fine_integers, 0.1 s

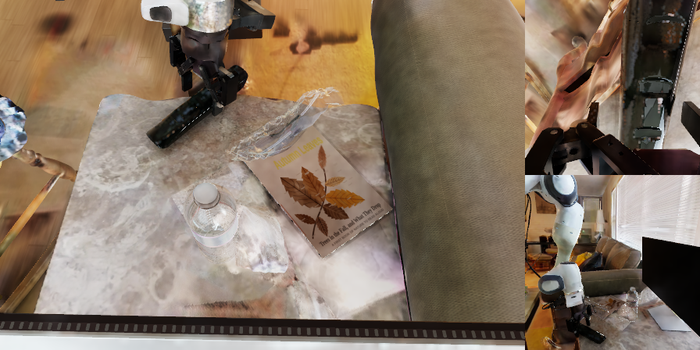R 354 59 19, 14 -15 -98, 70 71 -1, 78. Camera 806 152 575, -46 2 -89, 4 100 0
35394,5884,1868,11220,27287,-1289,7836

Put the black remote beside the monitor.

35816,5910,1613,11310,27269,-1188,7838
